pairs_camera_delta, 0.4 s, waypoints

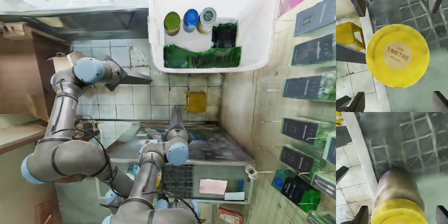R -53 538 965, -17 -25 95, -23 95 21, 87. L -165 510 970, 32 -20 93, -23 93 28, 87. Camera 1257, -6 20 -98

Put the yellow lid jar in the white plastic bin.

R: position x=+1 y=-4 z=+19 rotation rx=+0.1 ry=+0.0 rz=+0.0 grip=-1 | L: position x=+1 y=-4 z=+19 rotation rx=+0.0 ry=+0.0 rz=+0.1 grip=+1
